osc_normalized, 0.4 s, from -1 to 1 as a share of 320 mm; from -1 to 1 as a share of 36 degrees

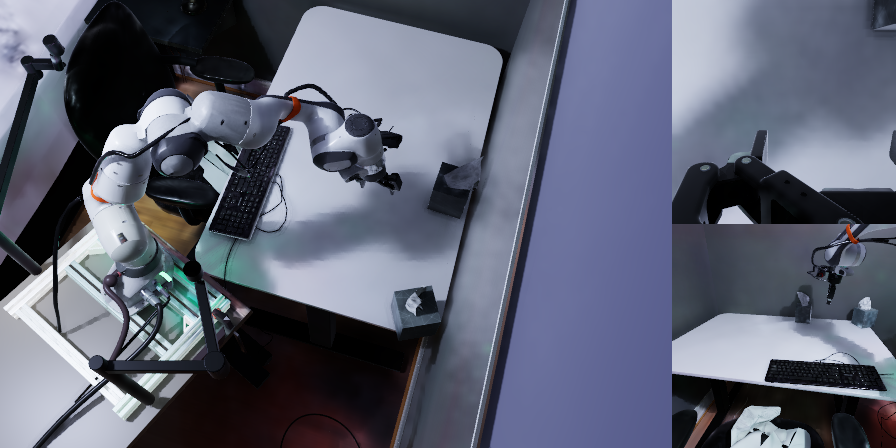R 575 -412 209, 18 -11 -98, 31 -94 16, 84. Camera -188 -884 1710, 35 29 -89, 64 -77 0

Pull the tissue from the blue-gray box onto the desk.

[-0.320, -0.417, 0.130, -0.104, -0.025, -0.300, -0.99]
